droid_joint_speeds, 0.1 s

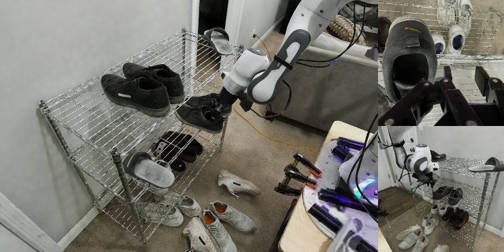R joints -39 44 27 -128 -34 182 4, 573 -6 -15, 29 22 -93, -20 96 17, 36. Camera 205 672 659, 43 -58 -69, -79 -62 2

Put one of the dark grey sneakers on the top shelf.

[-0.15, 0.29, 0.04, 0.21, -0.07, 0.05, -0.18, 0.59]
